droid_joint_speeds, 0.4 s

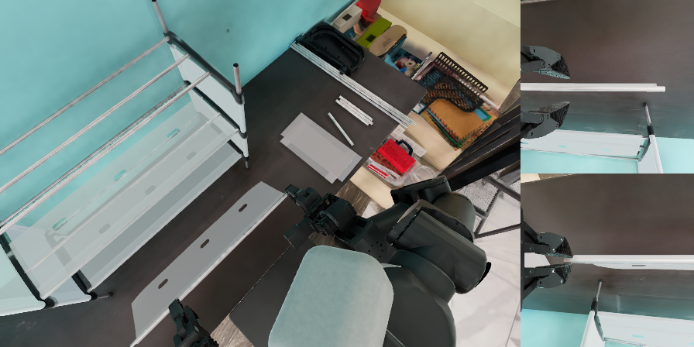R joints 9 -50 51 -149 104 68 85, 308 -229 135, 61 -9 -79, 79 -1 61, 9. L joints 43 42 -13 -159 98 -42 59, 303 240 154, 68 -3 -74, 74 -2 68, 40. Camera 206 16 996, 24 -25 -94, -72 -69 0

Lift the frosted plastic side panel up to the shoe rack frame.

[0.00, 0.00, 0.00, 0.00, 0.00, 0.00, 0.00, 1.00, -0.06, -0.04, -0.03, 0.08, 0.03, 0.02, -0.07, 0.66]
